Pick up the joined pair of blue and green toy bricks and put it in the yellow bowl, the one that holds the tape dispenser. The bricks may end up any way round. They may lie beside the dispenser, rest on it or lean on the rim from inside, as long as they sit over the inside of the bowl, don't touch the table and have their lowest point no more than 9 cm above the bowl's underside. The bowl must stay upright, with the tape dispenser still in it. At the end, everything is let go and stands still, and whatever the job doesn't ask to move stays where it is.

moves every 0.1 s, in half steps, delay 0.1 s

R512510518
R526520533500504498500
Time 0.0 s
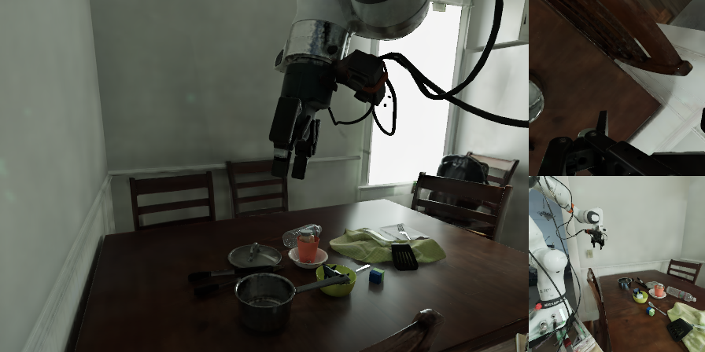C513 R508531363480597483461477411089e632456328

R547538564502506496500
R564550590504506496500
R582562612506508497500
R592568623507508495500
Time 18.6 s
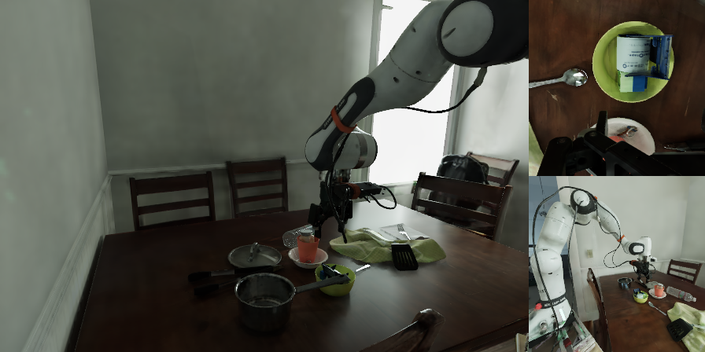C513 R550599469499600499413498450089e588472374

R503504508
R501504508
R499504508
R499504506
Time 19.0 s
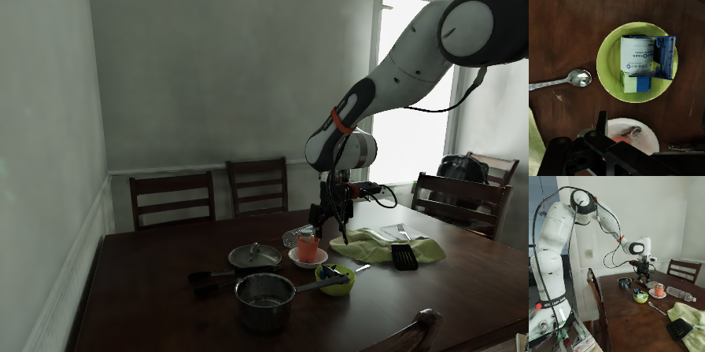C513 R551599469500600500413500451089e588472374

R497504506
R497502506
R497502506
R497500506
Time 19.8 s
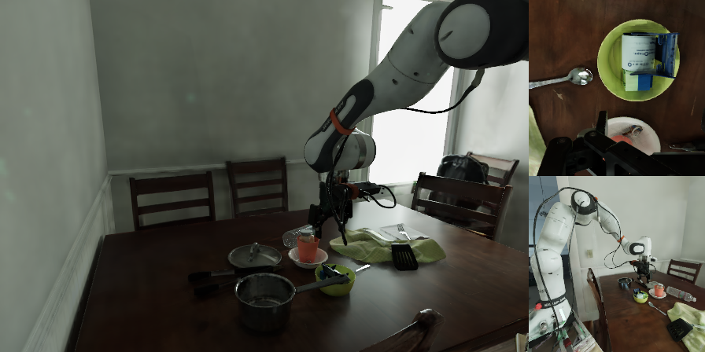C513 R550599470500600500413500450089e587473374

hold
hold
hold
hold
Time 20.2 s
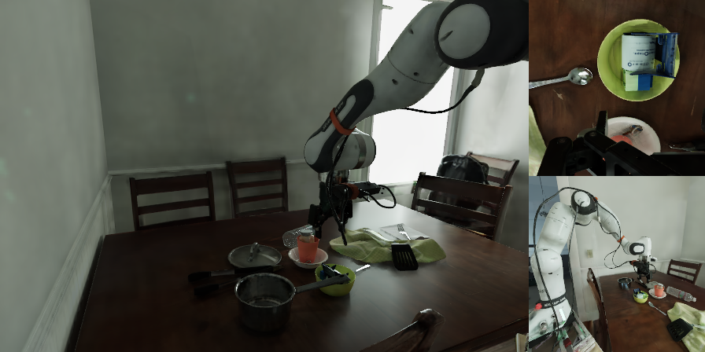C513 R550599470500600500413500450089e587473374

hold
hold
hold
hold
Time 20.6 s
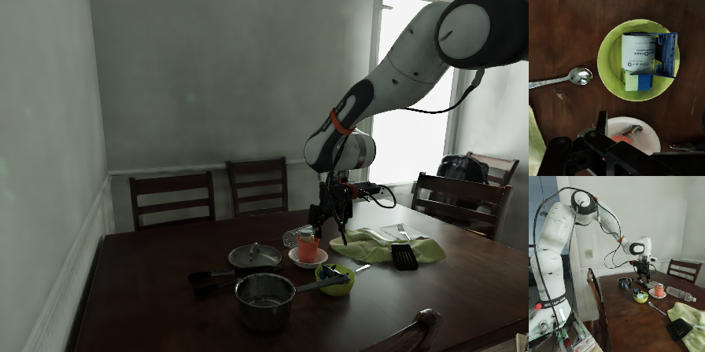C513 R550599470500600500413500450089e587473374

hold
hold
hold
hold
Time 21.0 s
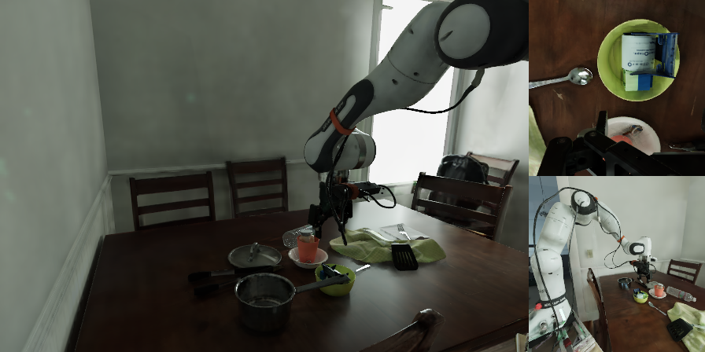C513 R550599470500600500413500450089e587473374

done
